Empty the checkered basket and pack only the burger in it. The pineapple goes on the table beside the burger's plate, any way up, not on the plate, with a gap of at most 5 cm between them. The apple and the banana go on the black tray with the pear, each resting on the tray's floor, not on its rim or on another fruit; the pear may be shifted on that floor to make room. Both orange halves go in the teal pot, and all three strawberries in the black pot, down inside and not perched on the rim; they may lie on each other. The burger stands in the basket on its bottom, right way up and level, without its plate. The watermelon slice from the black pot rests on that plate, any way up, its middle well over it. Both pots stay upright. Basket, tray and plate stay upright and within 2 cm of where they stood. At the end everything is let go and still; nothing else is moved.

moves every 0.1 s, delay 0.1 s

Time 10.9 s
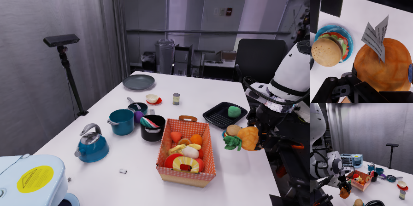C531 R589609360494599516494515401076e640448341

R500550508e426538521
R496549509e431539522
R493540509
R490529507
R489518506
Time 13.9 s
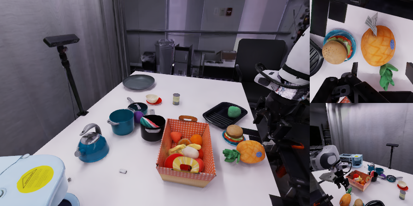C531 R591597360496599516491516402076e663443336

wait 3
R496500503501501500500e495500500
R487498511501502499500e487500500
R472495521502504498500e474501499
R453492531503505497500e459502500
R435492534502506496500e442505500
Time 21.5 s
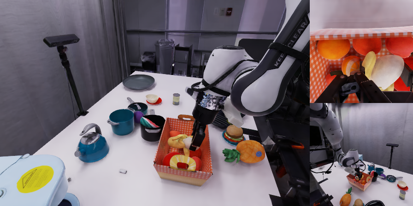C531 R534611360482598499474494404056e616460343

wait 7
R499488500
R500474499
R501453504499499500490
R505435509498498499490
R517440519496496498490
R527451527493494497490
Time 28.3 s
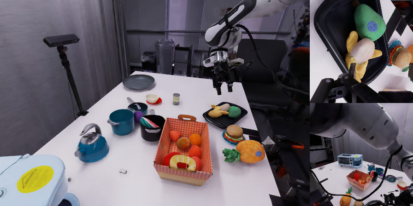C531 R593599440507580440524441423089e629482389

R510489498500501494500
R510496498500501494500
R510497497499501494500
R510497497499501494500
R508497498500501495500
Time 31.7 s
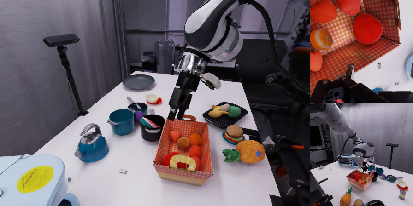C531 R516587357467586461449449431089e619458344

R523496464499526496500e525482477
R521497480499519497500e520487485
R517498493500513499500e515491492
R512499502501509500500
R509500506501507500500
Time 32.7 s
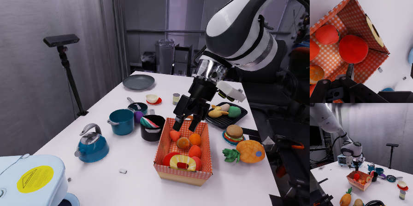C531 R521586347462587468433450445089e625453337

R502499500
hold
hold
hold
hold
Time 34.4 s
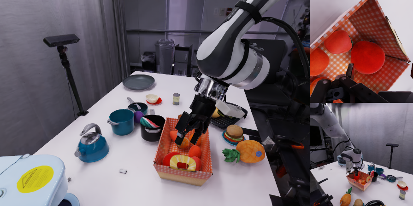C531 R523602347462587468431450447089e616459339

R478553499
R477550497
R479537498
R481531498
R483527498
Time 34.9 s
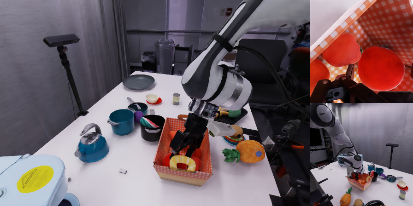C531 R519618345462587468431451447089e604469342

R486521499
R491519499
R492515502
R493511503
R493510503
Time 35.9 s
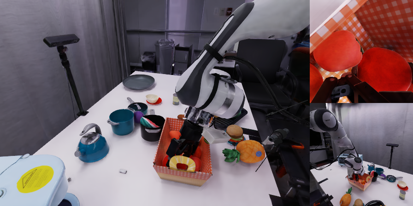C531 R516622344461587468432450446069e601474343

R500503503501500500460
R501503503501500500460
R502496503501500500460
R503490503
R501484503
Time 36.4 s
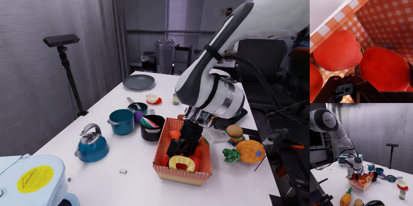C531 R516622344461586468432450446069e601473343

R499478503
R500480502
R503484501
R506490500
R509494500
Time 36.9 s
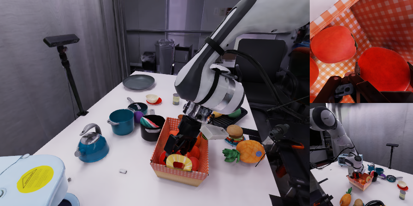C531 R514618345459586469433449446069e602472342

R509495500
R509495500
R508495500
R506495499
R504497498
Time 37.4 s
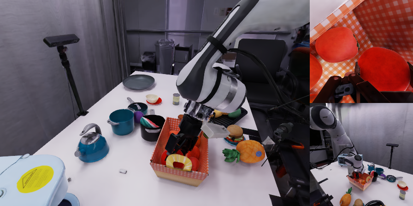C531 R516617346461587469432450446069e603471342

R502499498
R500500498
R499501499
R499501499
hold
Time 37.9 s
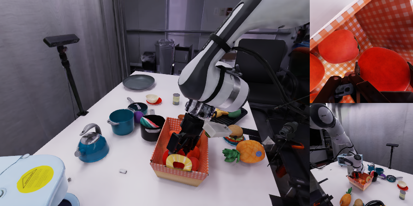C531 R516616345461587469432451446069e604470341

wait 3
R498501500
R498501500
R498501500
R502488502
R506475504
R510453507
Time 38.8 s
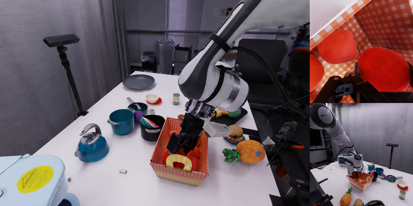C531 R516616345461587469432450446069e605469341

R515436508
R525432517500503499490
R535436525501506498490
R542457530502508497490
R545476532502510496490
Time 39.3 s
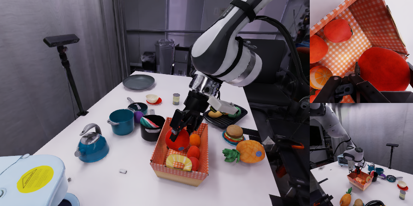C531 R521595354461587472430452448069e618458340

R544491532502510496490
R542498533502510495490
R539499535503511496490
R537498538504511496490
R526496528504508498490
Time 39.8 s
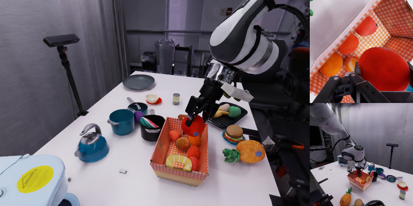C531 R536594366463590478421456457069e627452340

R526495528504508498490
R527495530505509498490
R531496536506511497490
R524495528505509498490
R525496529505509498490
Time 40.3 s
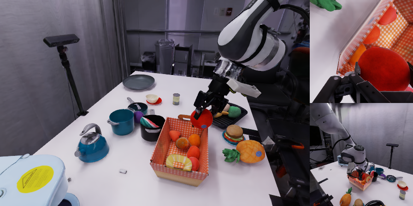C531 R546595377464592484415461465069e630451341

R526496532505510498490
R531497537505511497490
R524497529505508498490
R524499530505508498490
R525502532505508498490
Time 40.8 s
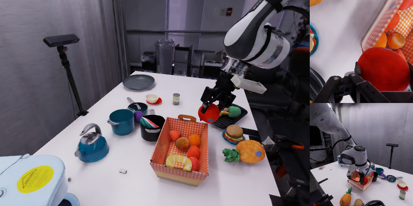C531 R556595387466594490410465473069e633450342

R529505536505508498490
R522503529504506499490
R523507531505507498490
R524511533506507498490
R528515538506509497490
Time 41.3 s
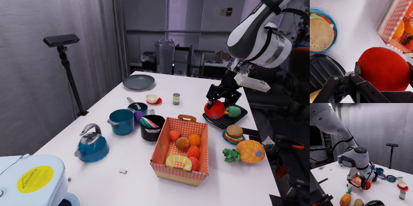C531 R565597396468595495407468481069e634450345

R521514531505507497490
R522516533505507497490
R522518535506507497490
R524520540507509497490
R518516534506506498490
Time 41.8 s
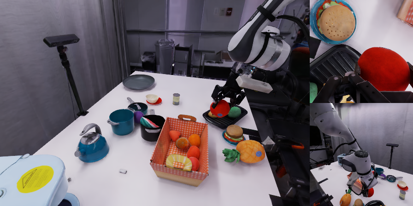C531 R575603405472596501404472491069e631452348

R516522534506506498490
R514527535505505498490
R515532537506505498490
R510539530505503498490
R504544523505502498490
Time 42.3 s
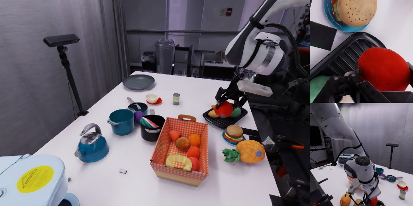C531 R583611414474596505403474498069e626457353

R499542515504500498490
R498538511504500498490
R498527510504499498490
R498517510504500498490
R498509511504500499490
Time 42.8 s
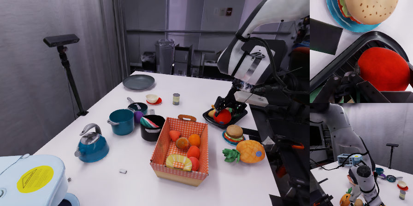C531 R584622415475597505403475498069e619463360

R498505510504500499490
R499504509504500499517
R499504509504500499517
R500505507503500499517
R501505505502500500512
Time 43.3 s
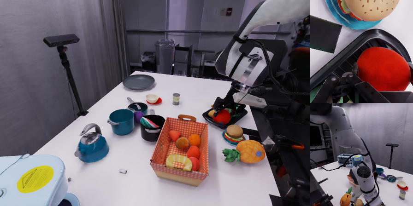C531 R583622416475597508403476498083e618465361

R504497500
R507488497
R508474495
R509462493
R509444491
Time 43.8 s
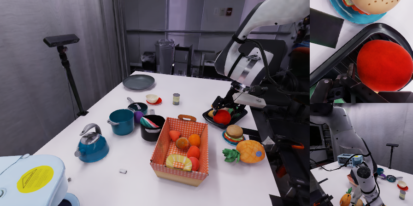C531 R584621418476597510403476497086e620463360

R509431488
R507428485498501501484
R504431480496501501484
R504453474495501502486
R507473472494501502500
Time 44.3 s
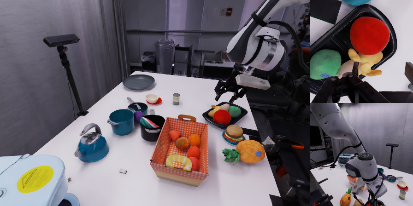C531 R583599423476596514403477496070e631453352

R509490473494501501500
R509498477494500499500
R507500480494500499500
R505499481495500499500
R503497484496501500500
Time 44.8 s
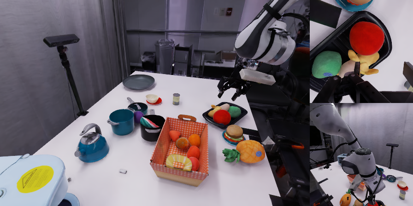C531 R585597419476597511403477496070e637450348

R502496489
R500496494
R500497499
hold
R500501502
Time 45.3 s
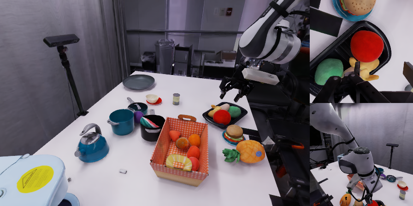C531 R586596416476597508403476498070e639449347

R500502502
R500502502
R500502502
R500502502
R500502502
R500502502
R500502502
R494502500500497500500e496502501
R478501494500490499500e492503501
R455499484500480498500e486505500
R432498473500470497500e478508500
R415498460500462495500e471511499
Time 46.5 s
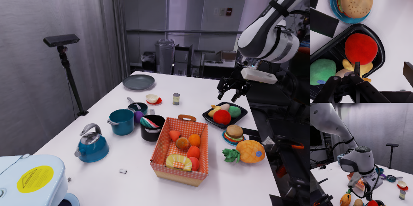C531 R580595413476597505404477486070e638449347

R407500448500457493500e465514499
R407502439501453490500e461516498
R413504435503453489500e460518498
R423505437505454488500e461519498
R434505442506458489500e464519497
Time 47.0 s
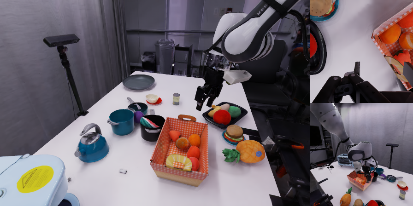C531 R545593388488599495430488429070e628453344

R446504451506464490500e468518497
R457503462506472492500e473515498
R469502476504481494500e480512500
R481502489502490496500e486509501
R489502497501495498500
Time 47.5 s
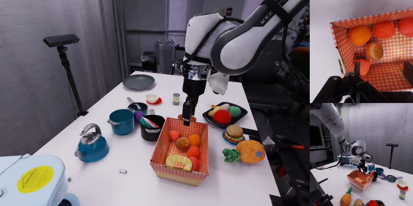C531 R531594373499600500459499409070e621456343

R493501500
R494501500
R495501499
R495501499
R495501499
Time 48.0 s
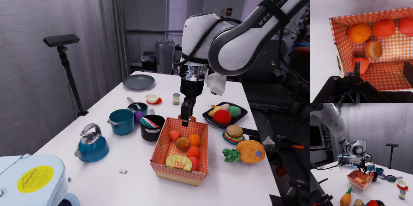C531 R530594373499600500460500408070e620457343

R496501498
R497501498
R499500498
hold
hold
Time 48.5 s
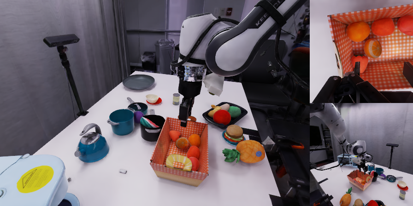C531 R529594373500600500461500408070e618458344

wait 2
R498510501500500500495
R496521502500500500495
R495536503500500500495
R493547504
R491546504
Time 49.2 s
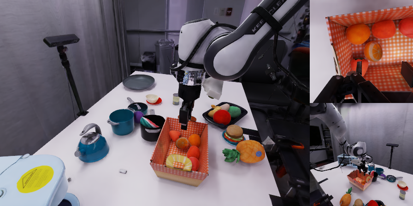C531 R529601373502600500461500408065e615461345

R491548505
R490548505
R491541505
R492538504
R493535504
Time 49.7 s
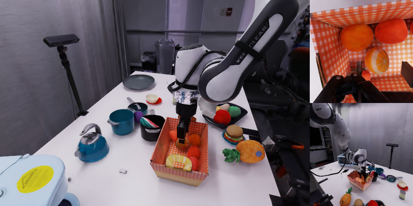C531 R529617373503600499461501408065e606469347

R494530504
R495526503
R496518503
R496510503
R496505503
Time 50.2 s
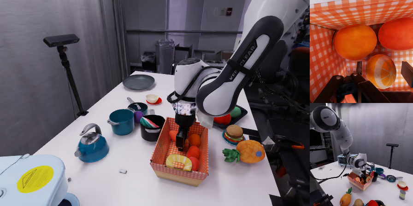C531 R529626373503600499461501408065e602475349

R496502503
R496502503
R496502503
R497502503501500503460
R497502503501500503460
R497501503500500503460
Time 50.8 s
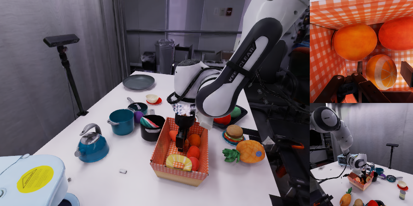C531 R528626373502600500461500408053e601475349

R499501502500500502460
R501501501500500501460
R502500501500500501460
R504493498500501501460
R506487496500501500460
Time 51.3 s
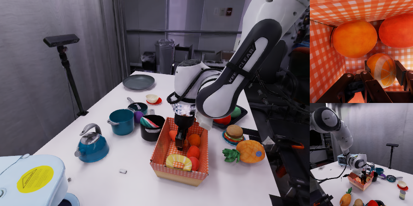C531 R527626374500600500461500408042e602475349

R505480494
R503474493
R504476493
R506481492
R508486492
